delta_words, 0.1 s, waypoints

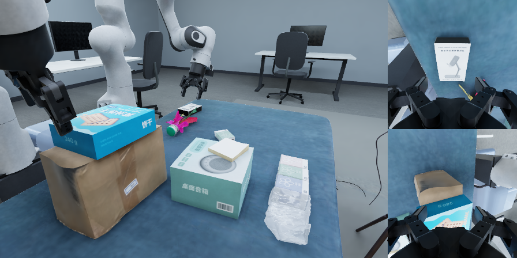R -238 128 343, -16 90 40, -78 -36 51, 85. L -16 293 1047, -26 90 -35, 80 0 -59, 85. Camera 373, 0 41 91, 100 -1 0

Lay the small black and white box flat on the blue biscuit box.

R up 1 tipaway 0 L down 2 tipaway 0 open 1
